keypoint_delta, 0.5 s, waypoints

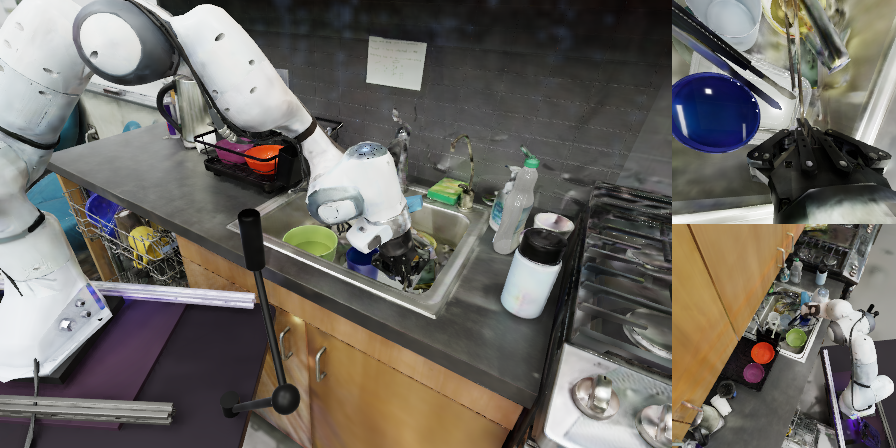R 168 558 627, 33 94 8, 92 -30 -26, 8. Camera 644, 1 54 84, 100 -1 0

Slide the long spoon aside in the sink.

R515496491516495501502499510
